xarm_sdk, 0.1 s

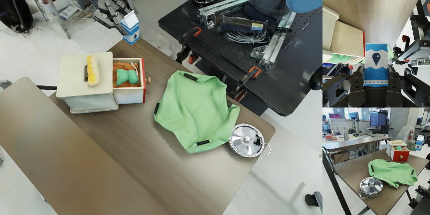R 540 -197 143, -12 82 -56, -99 -13 2, 35. Camera 808 245 598, -31 -33 -89, -74 67 0
arm.set_servo_cartesian([540.0, -197.0, 143.1, 177.9, 56.1, -84.0])
arm.set_gripper_position(351)

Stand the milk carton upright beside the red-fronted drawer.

arm.set_servo_cartesian([521.6, -235.3, 91.7, 180.4, 62.4, -76.4])
arm.set_gripper_position(0)
